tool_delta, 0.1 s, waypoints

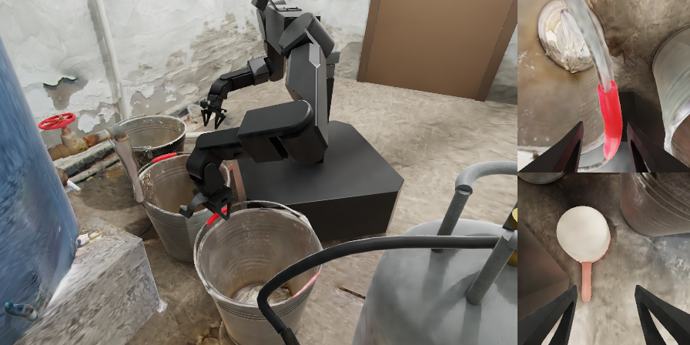R -229 686 1404, -25 87 -42, -86 0 50, 59. L -107 620 699, 23 97 5, -72 13 68, 43. Base. Camera 956, 0 56 83, 100 0 0

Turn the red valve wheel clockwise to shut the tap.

R501500500500501500501 L500499501500501500501 B500500500
